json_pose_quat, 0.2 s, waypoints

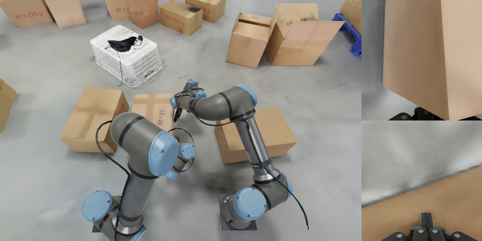R 621 5 94, -46 39 -80, -86 3 51, 0. L 380 12 142, 48 28 -83, 87 -3 50, 0. Camera -153 -23 1222, 56 -1 -83, -1 -100 0
{"right": {"position": [0.621, 0.005, 0.094], "rotation": [0.051, 0.621, -0.717, -0.313], "gripper": 0.000}, "left": {"position": [0.380, 0.012, 0.142], "rotation": [0.084, 0.662, 0.691, 0.279], "gripper": 0.000}}

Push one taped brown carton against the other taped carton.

{"right": {"position": [0.619, 0.004, 0.092], "rotation": [0.054, 0.619, -0.718, -0.313]}, "left": {"position": [0.379, 0.014, 0.142], "rotation": [0.084, 0.660, 0.691, 0.283]}}
